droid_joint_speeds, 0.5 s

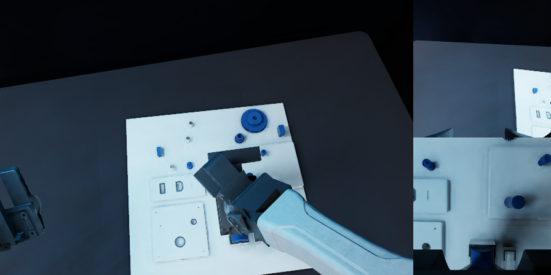R joints 30 98 63 -41 10 34, 276 -98 44, 29 -4 -96, -9 -100 1, 28. L joints -1 71 72 -41 0 -1, 339 247 244, 77 -1 -64, 0 -100 1, 73. Camera 152 -4 769, 41 -10 -91, -23 -97 0

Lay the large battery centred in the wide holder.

[0.00, -0.02, -0.06, 0.07, 0.00, 0.00, 0.35, 0.00, 0.00, 0.00, 0.00, 0.00, 0.00, 0.01]
